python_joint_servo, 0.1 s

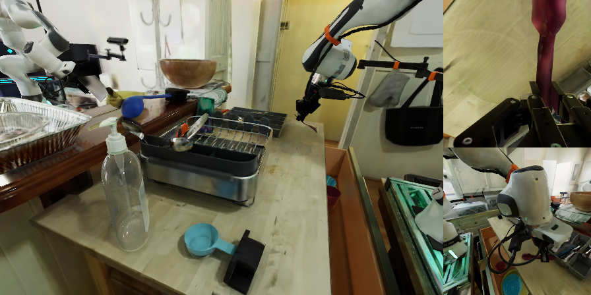R joints -16 17 -29 -126 36 151 -31, 439 -414 75, 27 -5 -96, 65 75 14, 19. Camera 383 616 387, 36 -82 -45, -91 -42 3
arm.servo_j([-0.274, 0.290, -0.501, -2.205, 0.624, 2.641, -0.543])
arm.gripper.move(0.019)

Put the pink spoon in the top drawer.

arm.servo_j([-0.319, 0.167, -0.495, -2.366, 0.760, 2.708, -0.647])
arm.gripper.move(0.000)
